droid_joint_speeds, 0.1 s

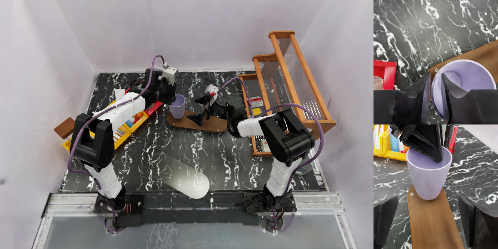R joints 25 108 48 58 -41 -1, 385 -5 142, 41 91 -4, 91 -41 0, 90. L joints -21 105 78 -14 11 1, 446 88 140, 63 -46 -63, -52 -85 10, 11. Camera -123 11 849, 51 2 -86, 0 -100 -2

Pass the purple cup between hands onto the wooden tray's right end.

[0.00, 0.00, 0.00, 0.00, 0.00, 0.00, 0.00, 0.00, -0.01, 0.01, -0.03, -0.01, 0.01, 1.00]
